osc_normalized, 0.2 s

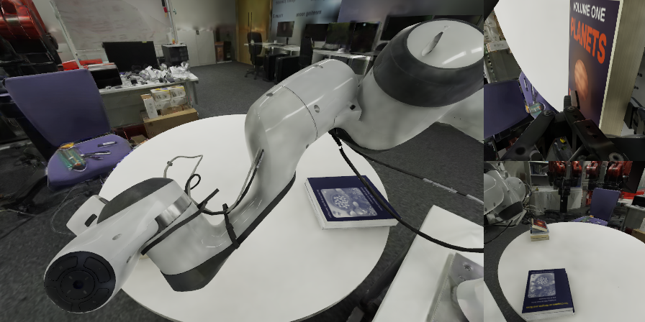R 669 467 137, 77 -23 -60, -52 32 -79, 46. Camera 228 464 562, 63 -50 -60, -64 -77 -3

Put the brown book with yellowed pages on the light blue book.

[-0.018, 0.009, -0.019, 0.021, 0.040, 0.001, -0.15]
